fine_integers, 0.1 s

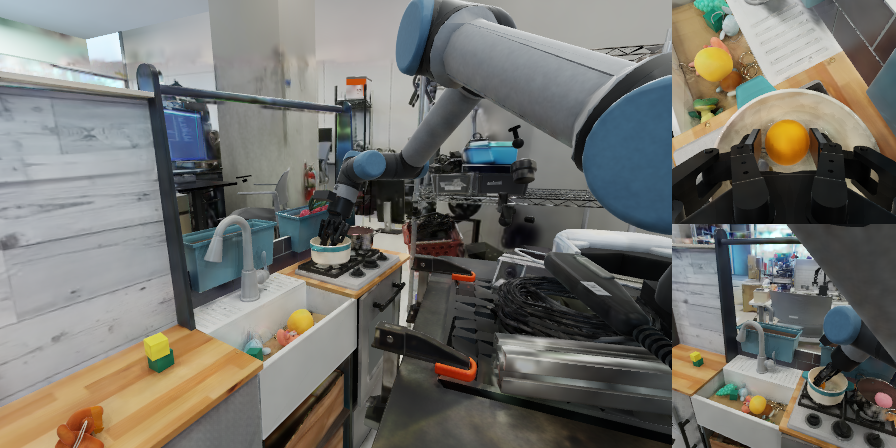R 681 -383 74, 16 42 -89, 82 -56 -12, 43. Camera 260 453 373, 41 -88 -23, -91 -42 0
68114,-38269,7370,-24780,-12762,-4902,4341

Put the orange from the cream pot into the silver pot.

68127,-38454,8067,-24840,-12834,-4995,344
